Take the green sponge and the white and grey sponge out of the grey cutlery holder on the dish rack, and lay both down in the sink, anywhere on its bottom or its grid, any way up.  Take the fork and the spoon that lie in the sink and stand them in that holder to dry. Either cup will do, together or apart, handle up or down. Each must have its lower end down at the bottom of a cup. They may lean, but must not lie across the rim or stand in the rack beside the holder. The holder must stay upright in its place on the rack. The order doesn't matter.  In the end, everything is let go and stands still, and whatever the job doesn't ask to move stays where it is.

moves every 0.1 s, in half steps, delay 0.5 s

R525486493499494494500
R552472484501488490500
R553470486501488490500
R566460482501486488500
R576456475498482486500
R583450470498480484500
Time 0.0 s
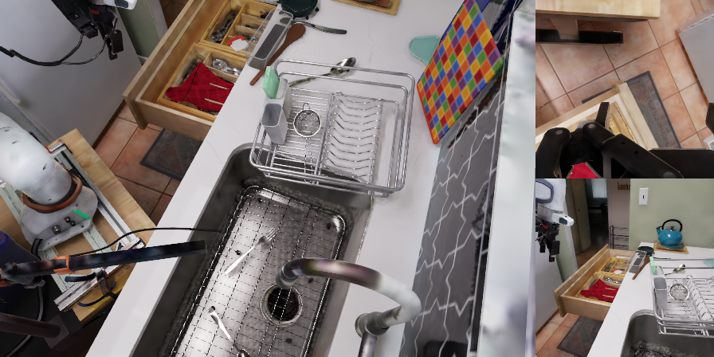C563 R389687446469595494434483573089e345595351

R589450469498478484500
R593450469498478484500
R593452469496480484500
R595454469496480484461
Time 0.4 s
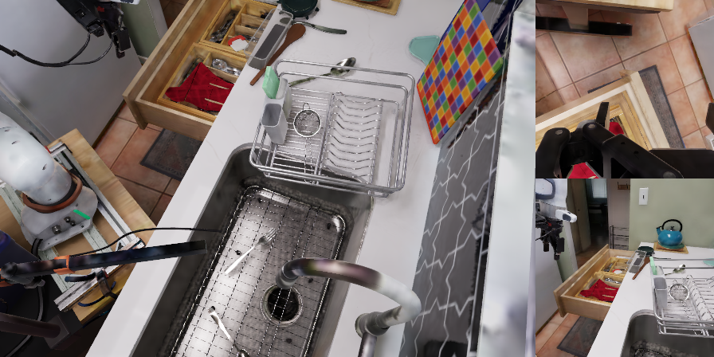C563 R396685444475597493429486569089e346595351

R595456469496480484461
R595460471496480486465
R597462471496480486475
R601464472496480486484
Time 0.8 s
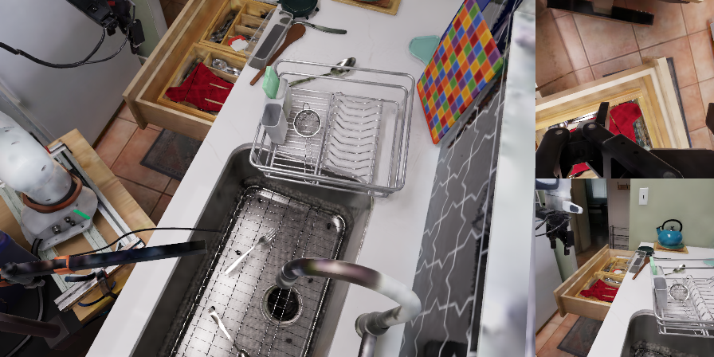C563 R409679440485599492422493562089e346595351

R602466474496480484494
R604470476498482484500
R606472478498482484500
R608474477498482484500
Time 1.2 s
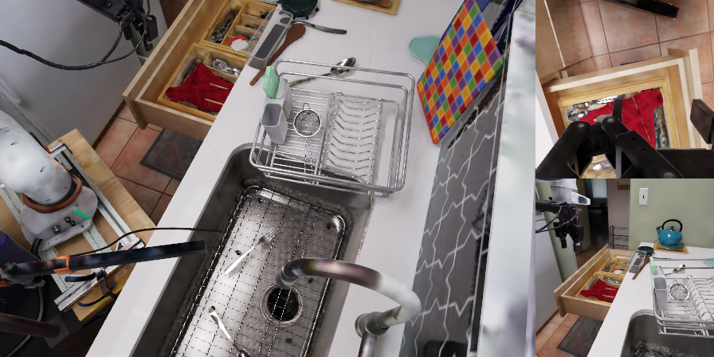C563 R421673436494599491416500554061e347595351

R610476477498482486500
R610478477500484486500
R610478477500484486500
R612480475498484486500
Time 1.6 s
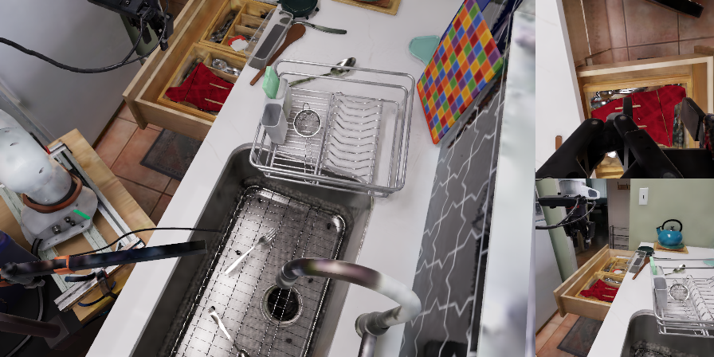C563 R435669431501599489412506547050e349595353

R612482475498484486500
R610484477498484486500
R612486477498486486500
R612486475498486486500
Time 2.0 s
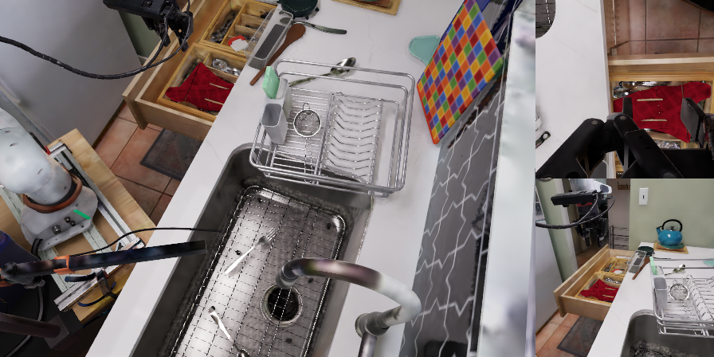C563 R448667427508599490409512540050e352595354

R612488475498486486500
R612490475499486488500
R612492475499488488500
R608492475497488488500
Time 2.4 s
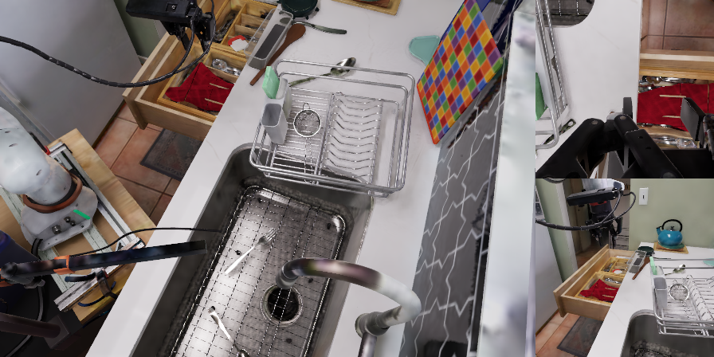C563 R463665423515598491407517533050e356594357

R586492482497490490500
R575492485497492492500
R567492488497492492500
R563492489499494492500
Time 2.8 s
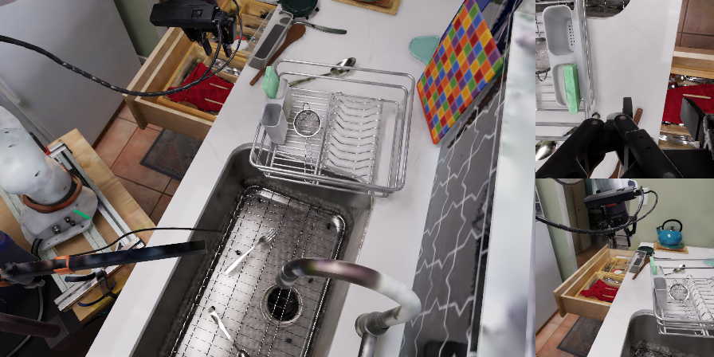C563 R476665419520598493406522528050e360595360

R557492489499494492500
R551492492499494494500
R543492493499496494500
R540492495500496496500
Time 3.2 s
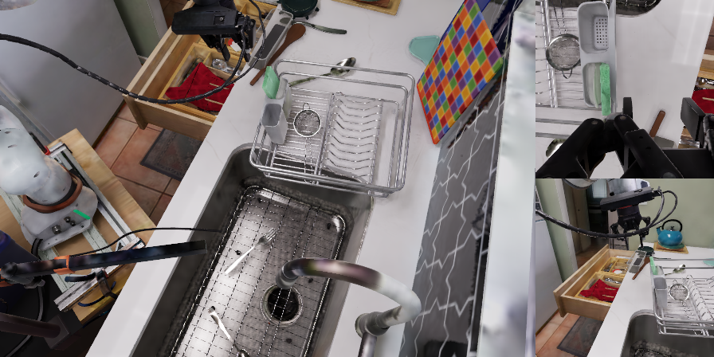C563 R487666416524597493406525524050e365595363

R538492496502496496500
R538492496502496496500
R538492496502496496500
R530492499
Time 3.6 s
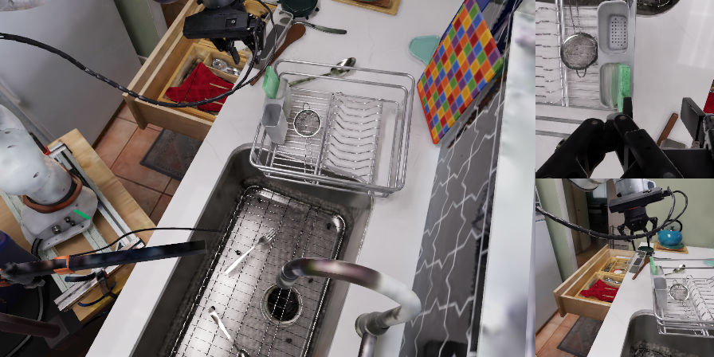C563 R493666414526596493406527522050e368595364

R525492503
R519492504
R517490504
R517490504
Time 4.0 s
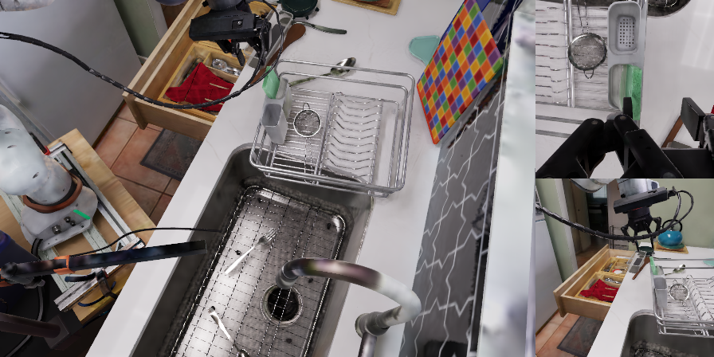C563 R496666413527596492406528521050e370596365

R517490504
R515494504
R510498503
R504500502
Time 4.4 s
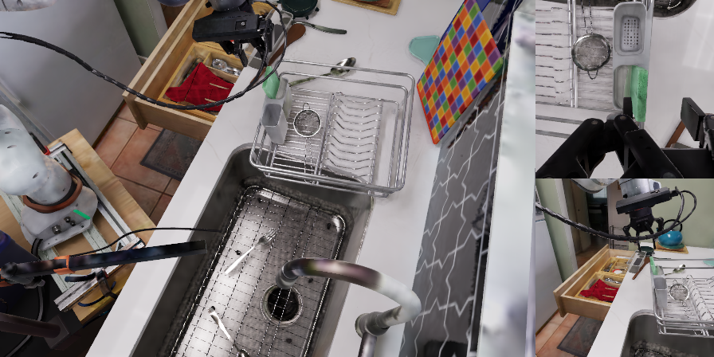C563 R498666412527596492406528521050e370596366

hold
hold
hold
hold
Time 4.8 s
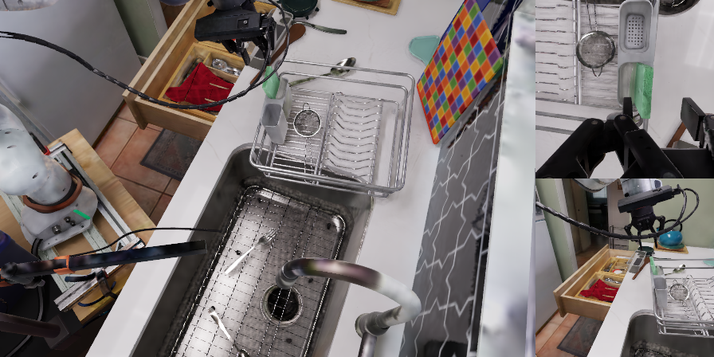C563 R499665413528596493406529520050e371596366

R505522507
R512544515
R520570520
R523592522
R516574514
R515574508
R515572504
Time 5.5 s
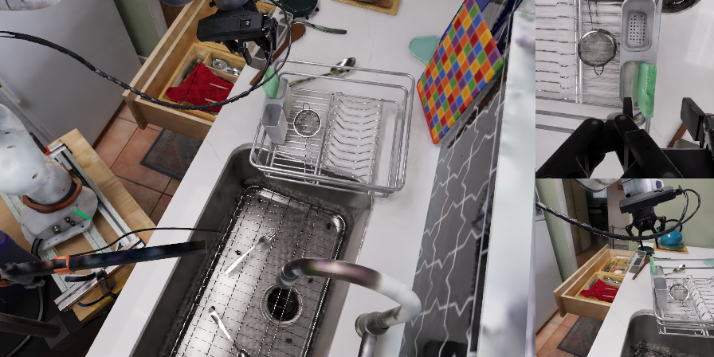C563 R500666413528596494406529520050e372596367

R510566501
R508562497
R502542498
R496524496
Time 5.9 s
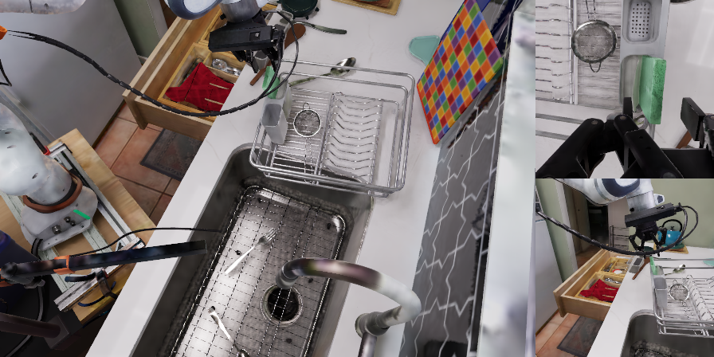C563 R504676416528596493406529519050e377598371

R492510499502502500460
R490504497502502500460
R488502497502502500460
R488502497502502500463
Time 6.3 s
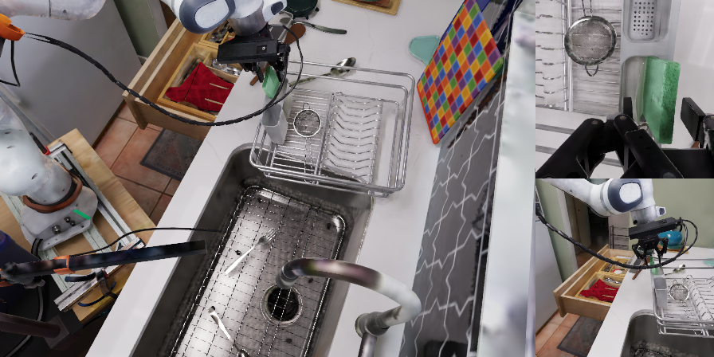C563 R507686417528596493406529519050e381600373

R488502497500502500473
R488500497500502500482
R490498497500502500491
R492498499500500498495
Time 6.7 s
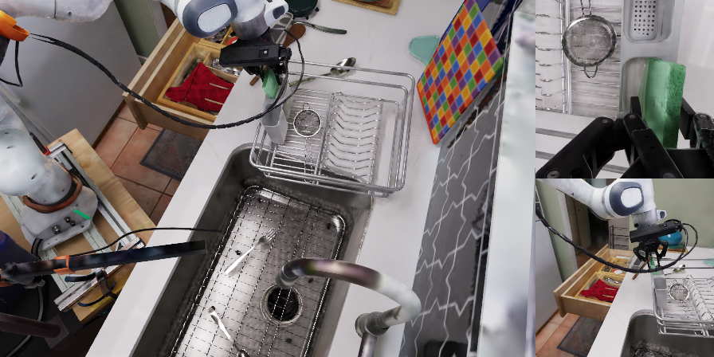C563 R508687417528596493406529519032e382600374

R494498499500500498495
R496498500500500500495
hold
hold
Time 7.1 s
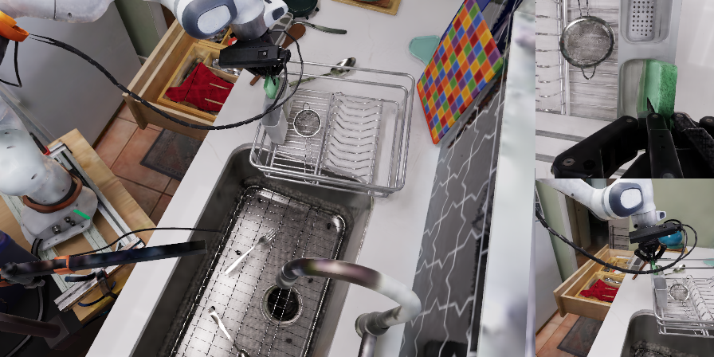C563 R507688417528596493406529520004e381600374

hold
hold
R496492498
R492482499
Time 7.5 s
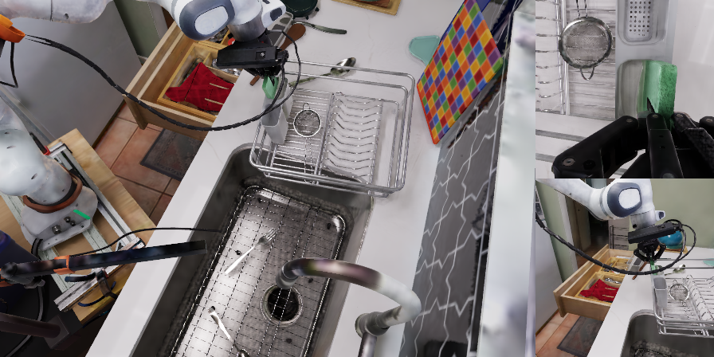C563 R507688416529596494407529520004e380599373

R488468497
R483456494
R479444492
R477436493
R473428493
R473422495
R471416497
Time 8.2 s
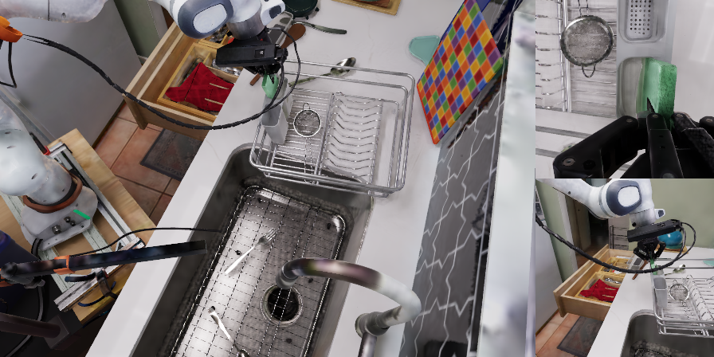C563 R506686417529596495407530520004e379599372

R471414497
R482436498
R494460497
R504482498
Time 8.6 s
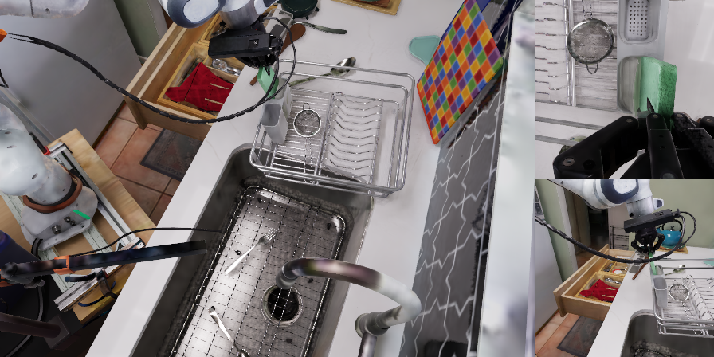C563 R503677416529595495407530520004e375597369

R508494497
R510498499
R510496499
R510496501
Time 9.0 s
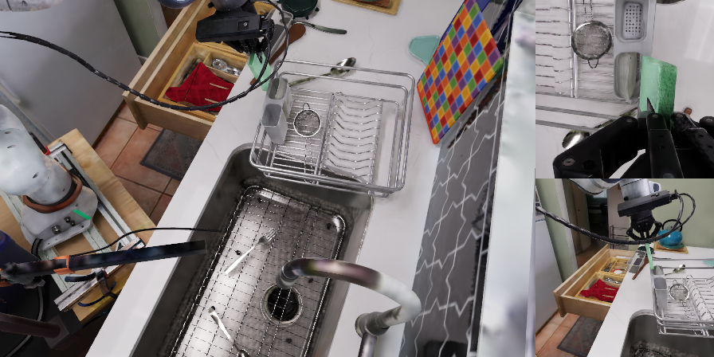C563 R499666416529596496406529520004e371596366

R512496503
R510500501
R508500501
R506502497
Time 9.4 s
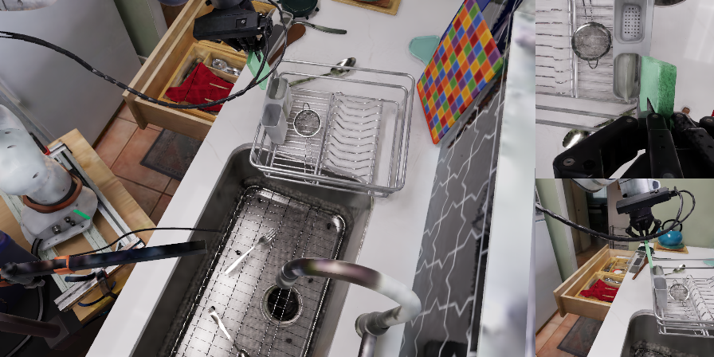C563 R498665415528596495406529520004e370596366

R502500498
hold
hold
hold
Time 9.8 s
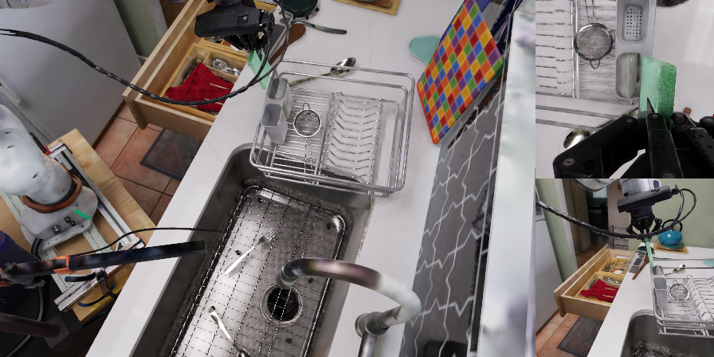C563 R499665416528596494406529520004e371596367

hold
hold
hold
hold
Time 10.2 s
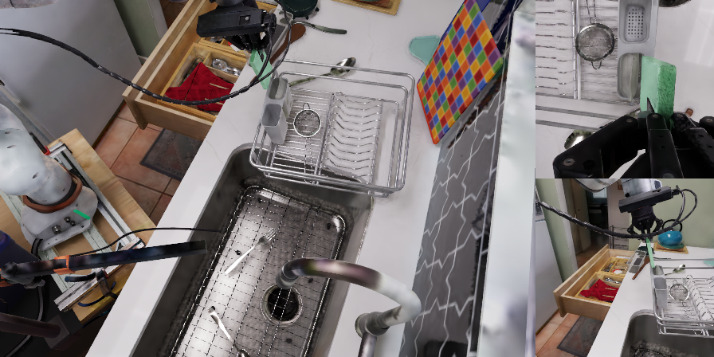C563 R500665416528596493406529520004e372596368

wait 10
R495498470504510498495
R491492443507522495495
R488488417511534493495
R487486405515538490495
R488488419513534490495
R491492421515534488495
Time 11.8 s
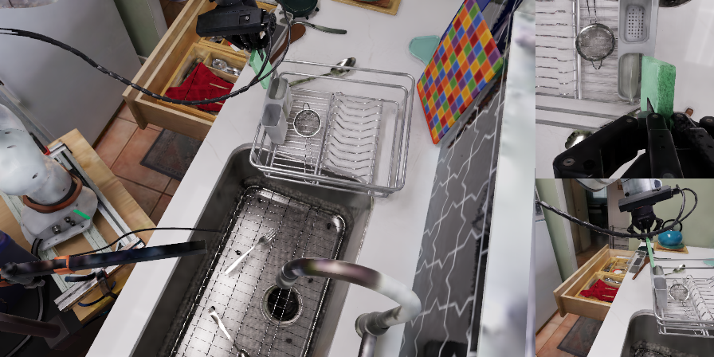C563 R500665415528596494407529521004e372596367

R493496420517538488495
R496500432515532488495
R497500426515534488495
R497500422515538488495
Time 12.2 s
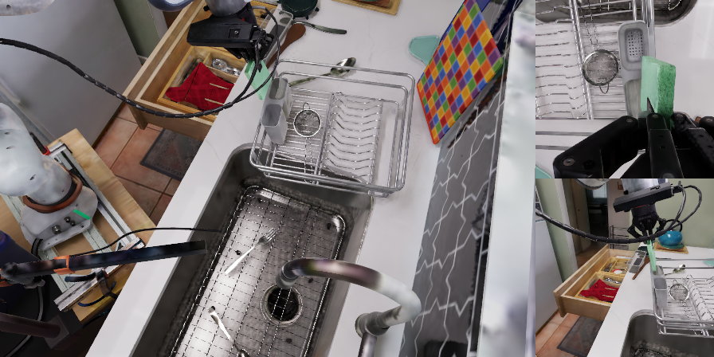C563 R498663404528596493411529536004e368595363

R501500436513532490495
R500502430515534490495
R501504423517538490495
R505506437513532490495
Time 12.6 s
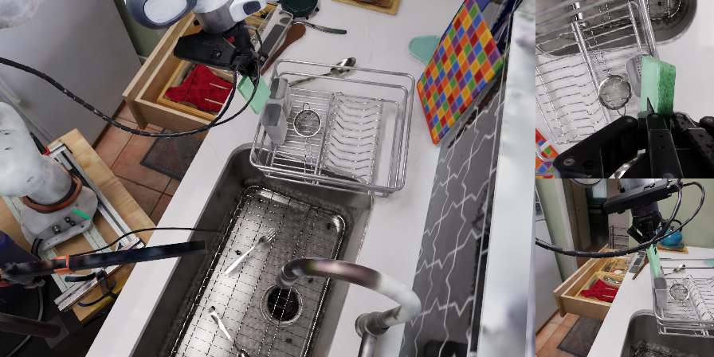C563 R496661392530595494420529553004e362595358

R504508431515536490495
R505512425517540490495
R505510441513532490495
R506516433515534492495
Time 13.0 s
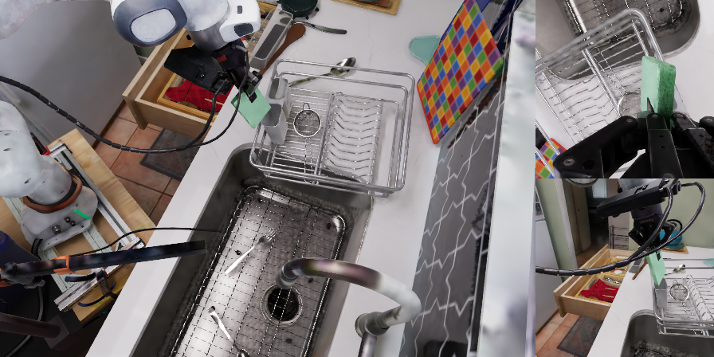C563 R495661381532595494432527568004e357595354

R508520429517538492495
R509516443515532492495
R511524438517534494495
R513530436521538493495
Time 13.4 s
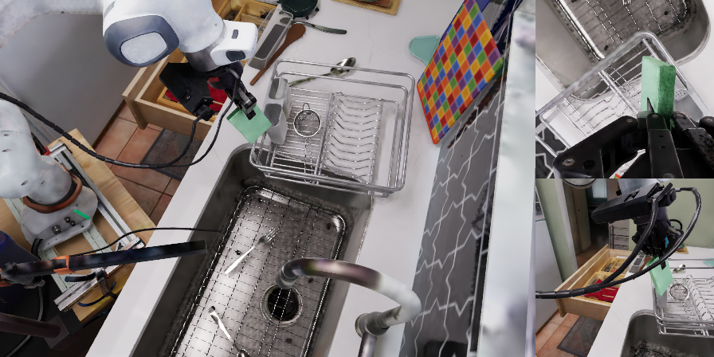C563 R495662369533594494446524581004e354595352

R512526450519532494495
R516536446520534496495
R520546443522538497495
R523542455520532498495
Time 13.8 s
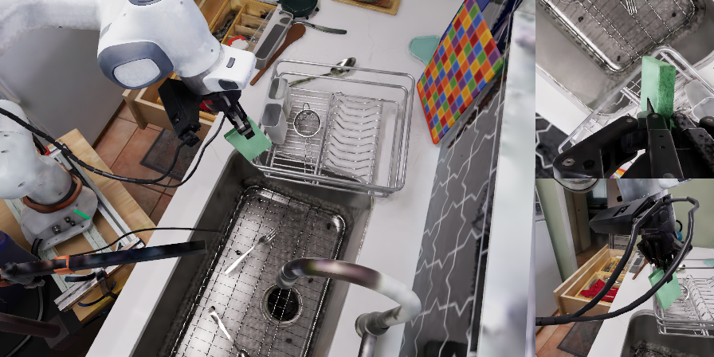C563 R494664359533594494461520590004e353595351

R531556452520532500495
R535568454520534500495
R537568457518532500495
R542578461518532502495
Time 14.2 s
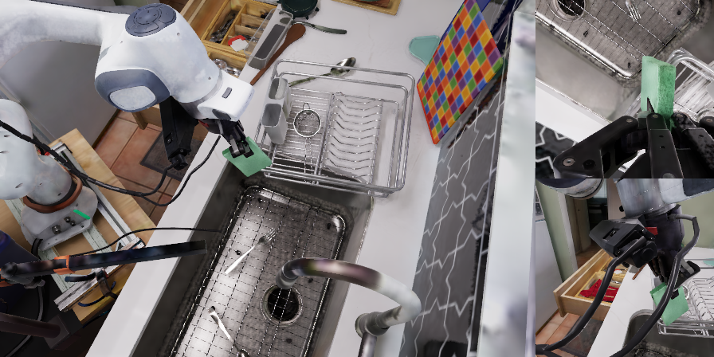C563 R494668350533594495477513597004e352595350

R544586467519530504495
R547592468519530504495
R543572475512522503495
R546572477512520503495
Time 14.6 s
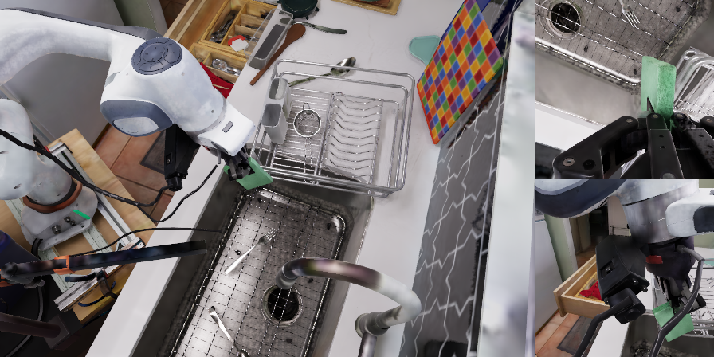C563 R495675342531595499493503600004e356595351

R550574480514520502495
R556580477517520504495
R554566476510516503495
R558570475508516501495
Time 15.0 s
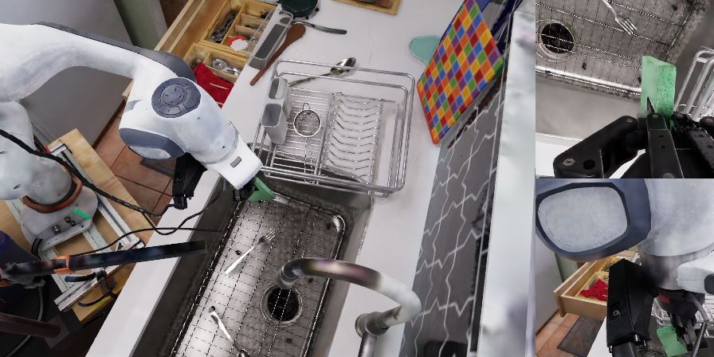C563 R497688338528596504507493600004e364595353

R559576475510516501495
R561584475514518502495
R555570471510514501495
R557574473510514501495
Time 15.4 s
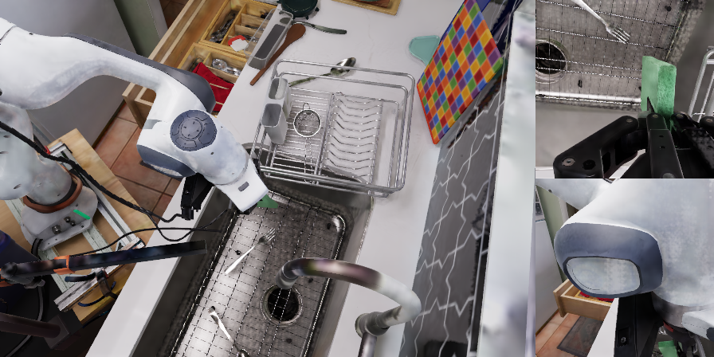C563 R499699338524596511518484597004e373596356

R560578481512516501495
R563586485516518502495
R555570486512514501495
R557574487514512500495
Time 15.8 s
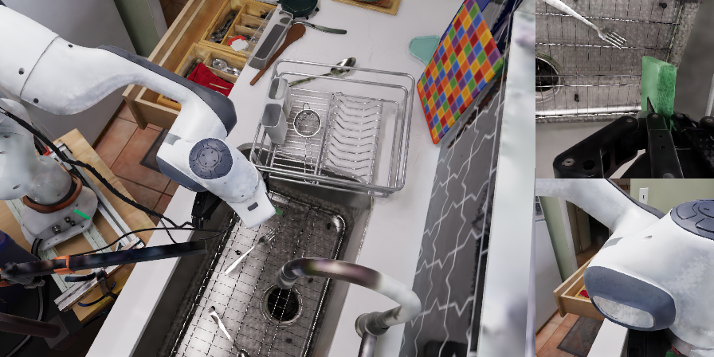C563 R503710337523596517526477594004e384599359

R562576493518514500495
R566582496524516497495
R560568493518512498495
R562570499520510496495
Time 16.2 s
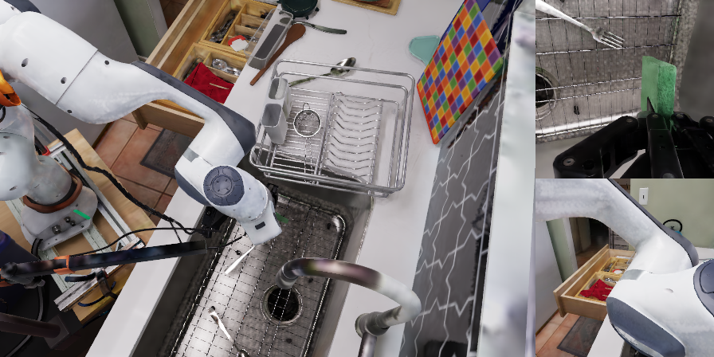C563 R508721335523595522535471589004e394604361

R569570508523512491495
R576576515527514489495
R577584517529514487495
R574586515527512487495
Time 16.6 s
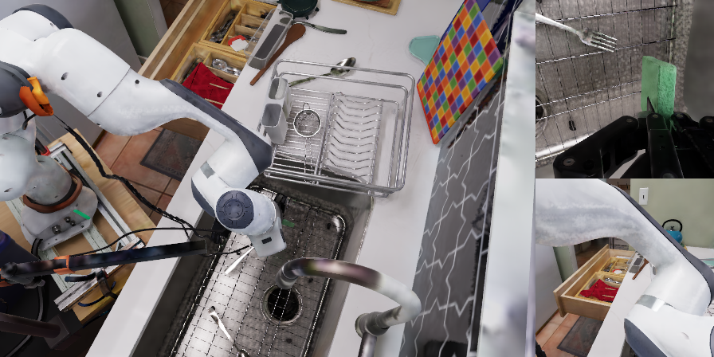C563 R512732336524592530542462582004e404610361

R568580512525510487495
R561568509521508488495
R553556506517506488495
R547546503513504488495
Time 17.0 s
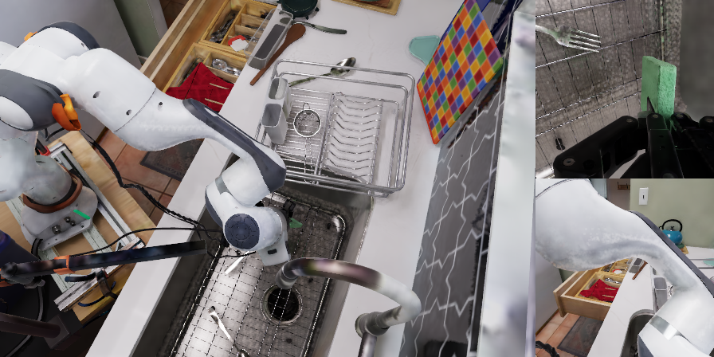C563 R519741339529587539547451574004e412618359

R540538501509502489495
R534532500507502491495
R530528499507502491495
R528526497505502491495
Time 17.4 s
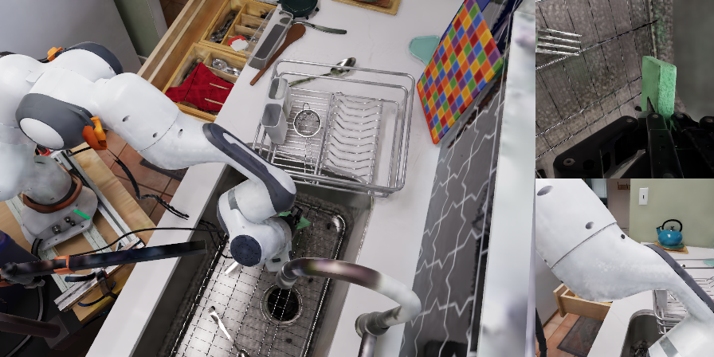C563 R525752343535580548548440564004e420626356

R526526497505502491495
R526528495505502493495
R524526495505500493495
R521522493503500494495
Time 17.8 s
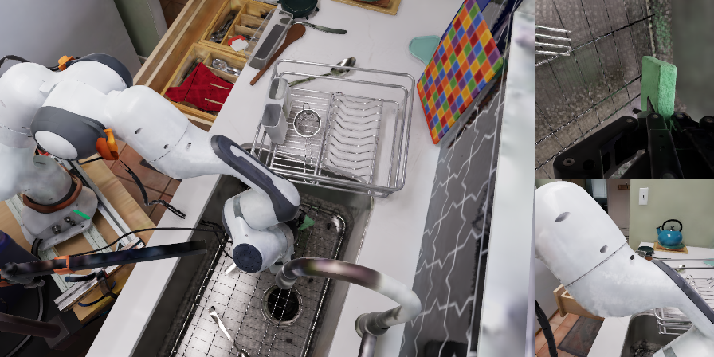C563 R528757345538576552547436560004e423630354

R519518492
R517514490500500496540
R515512490500500496540
R515510490500500496540
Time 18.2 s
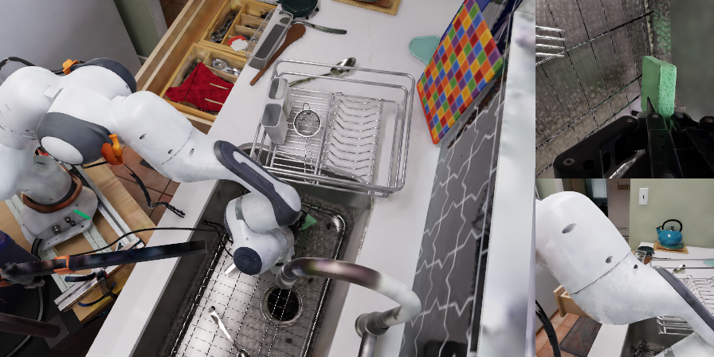C563 R530759346540574554547433558004e424633353

R511510491500500496534
R507510493500500498525
R504506496500500500516
R502502498500500500507
